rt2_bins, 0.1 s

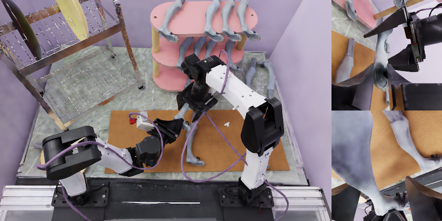R 289 -90 140, 2 4 -100, -72 -69 -4, 71. L 239 -49 160, 92 -40 -4, -13 -39 91, 22. Camera -184 19 944, 52 -2 -86, 0 -100 3

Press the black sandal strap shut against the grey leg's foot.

0 127 129 128 128 128 128 46 128 128 128 128 128 128 255
